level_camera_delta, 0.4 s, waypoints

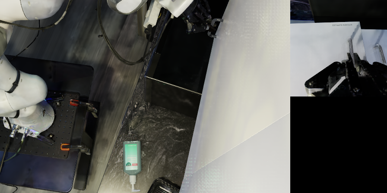R 195 936 494, 69 70 -18, 27 -2 96, 10. Camera 1517, 0 96 28, 100 0 0

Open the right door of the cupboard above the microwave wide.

R423503506498483501491
